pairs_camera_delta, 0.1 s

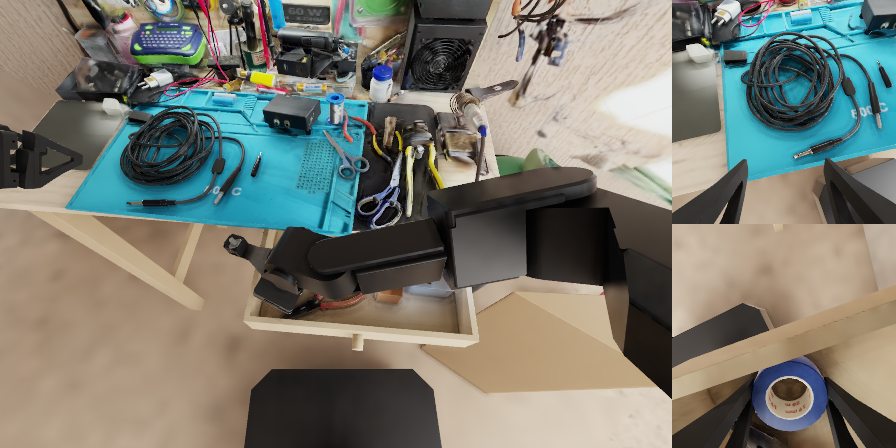R -96 110 544, -24 39 89, 40 -79 46, 54. L -398 -99 424, 20 -19 96, 95 26 -14, 60. Base. Camera 464, 0 -50 -87

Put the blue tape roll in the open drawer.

R: position x=+0 y=+1 z=+0 rotation rx=+0.0 ry=-0.1 rz=+0.0 grip=+15 | L: position x=+0 y=+0 z=+0 rotation rx=+0.1 ry=+0.0 rz=+0.1 grip=+1 | base forward=+0 left=+0 turn_left=+0.0
